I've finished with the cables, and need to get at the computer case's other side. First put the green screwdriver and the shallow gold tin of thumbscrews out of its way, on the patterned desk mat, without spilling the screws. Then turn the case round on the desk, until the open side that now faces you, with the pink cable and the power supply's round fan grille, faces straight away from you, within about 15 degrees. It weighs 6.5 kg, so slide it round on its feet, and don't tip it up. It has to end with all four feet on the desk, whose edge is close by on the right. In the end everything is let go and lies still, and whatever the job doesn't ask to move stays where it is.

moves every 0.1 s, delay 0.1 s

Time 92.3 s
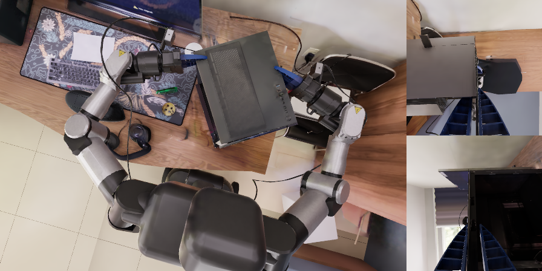C587 R566673317419501559500600498019e605672215 L506672325600499508499400500009e408664262

R500493514 L495505506500497501492
R499493513 L495505505500497501492
R500495508 L497504502
R500496503 L499503501
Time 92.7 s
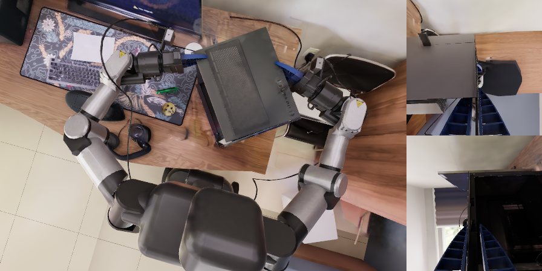C587 R566673321419501559500600498019e603670220 L506672326600499510499400500009e407664262

R500497500 L500502499
R500499499 L501501499
R500500498 L502501499
R500500497 L502500499
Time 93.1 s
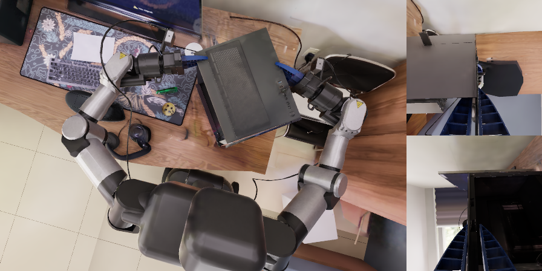C587 R567673319419500559500600499019e603670219 L507672325599500510500400500009e406664261

hold
hold
hold
hold
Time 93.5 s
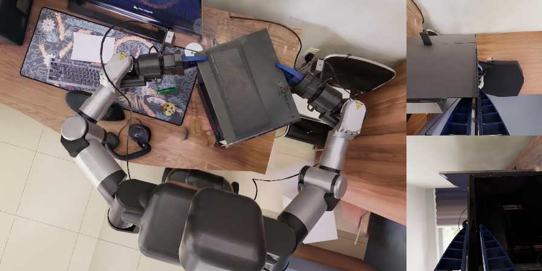C587 R567674319419500559500600499019e603671218 L507672324599500511500400500009e406663261

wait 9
R499499500501500500527
R499499500501500500527
R500501500500500499522
R502506501
R503505501
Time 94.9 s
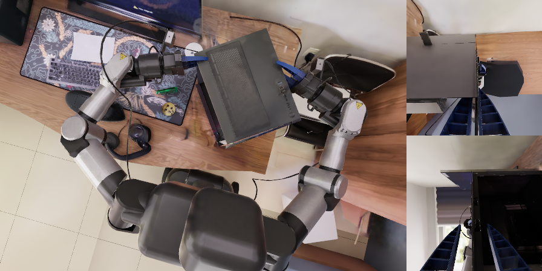C587 R566672319419500559500600500045e603671218 L507672324599500511500400500009e406663261

R502503500
R501502500
R505502499 L501498500
R509501497 L502495498
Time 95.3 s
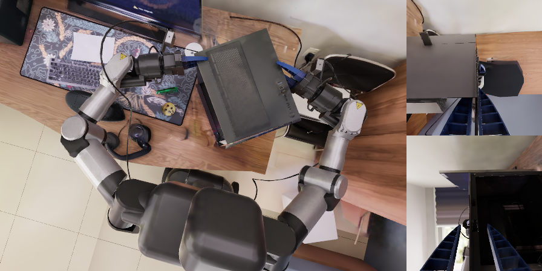C587 R567673319419500559500600500045e603670218 L507672324599501511501400500009e406663260

R518500494 L503494497
R524499492 L503492496
R528498493 L504491495
R528497492 L504490494
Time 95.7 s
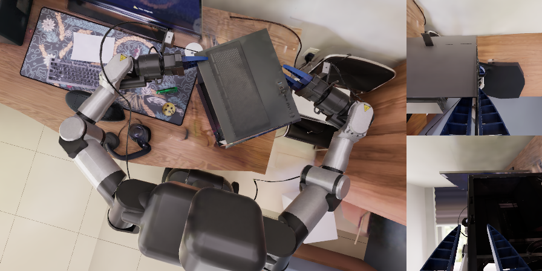C587 R575674316419501558501600499045e604668219 L507672324599502513502400500009e405663260

R522497495 L503490492
R515498497 L502490490
R506499499 L501490488
L501490487
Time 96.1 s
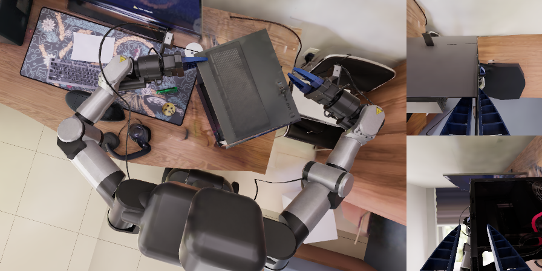C587 R581673314419500559500600500045e603664222 L507672323599502514502400501009e403662259

L500490486501501498492
L499490485
L499490484
L499490484501501498492
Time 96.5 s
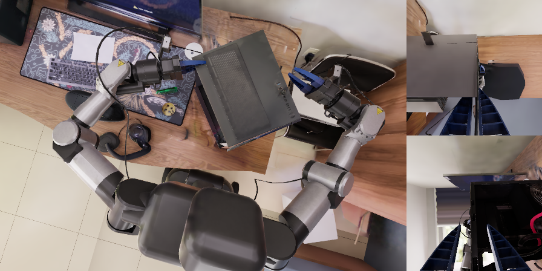C587 R581673314419500559500600500045e603664222 L505672320599502515502400501009e400661256

L499490484
L499490484
L499490484501501498492
L499490484
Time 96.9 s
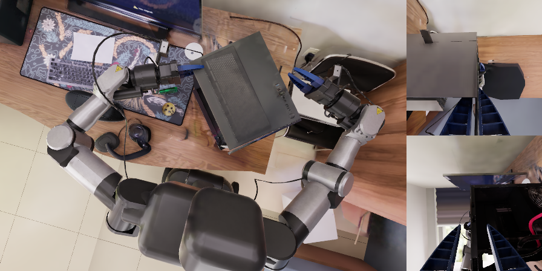C587 R581673314419500559500600500045e603664222 L503672316599502517502400501009e396660252

L499491483
L499491484501501498492
L500491484
L500491484
